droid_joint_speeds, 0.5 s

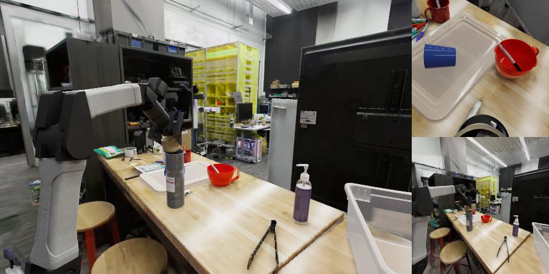R joints 12 103 111 -46 1 -6, 468 95 263, 77 15 -62, 27 -96 10, 74. Camera -112 -424 446, 83 52 -20, 53 -85 0

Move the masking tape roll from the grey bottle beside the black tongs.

[0.00, 0.01, 0.01, -0.01, 0.00, 0.00, 0.01]
